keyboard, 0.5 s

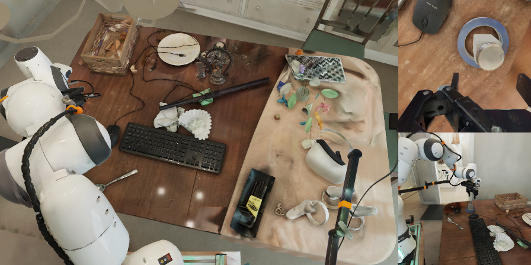R -503 970 587, -1 100 3, -89 0 -45, 70. Camera 1130, 1 89 45, 100 -1 0

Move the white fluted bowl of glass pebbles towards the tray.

> f2
